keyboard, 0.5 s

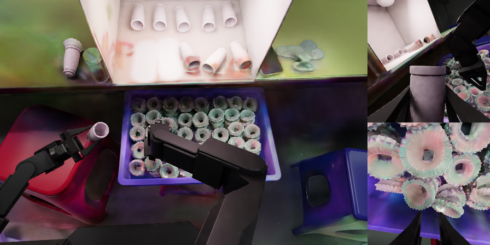R -65 915 282, -6 98 -18, 99 8 6, 24. L -256 764 315, 86 -12 49, 50 41 -76, 46. Camera 750, 3 91 42, 100 -3 0

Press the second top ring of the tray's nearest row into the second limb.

R> a2 f6 w1 L> f2 x45
